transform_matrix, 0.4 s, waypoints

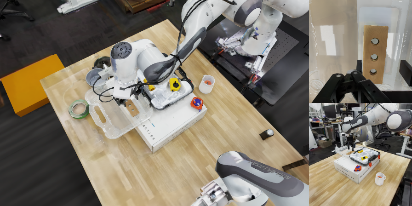R 786 -147 162, 2 -1 -100, -99 11 -2, 63. Camera 1001 268 1027, -30 -34 -89, -75 66 0
matrix: -0.108 -0.994 0.020 0.786 -0.994 0.108 -0.005 -0.147 0.003 -0.021 -1.000 0.162; gripper: 0.063

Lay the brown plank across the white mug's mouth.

matrix: -0.114 -0.993 0.021 0.793 -0.993 0.114 -0.001 -0.149 -0.001 -0.021 -1.000 0.152; gripper: 0.062
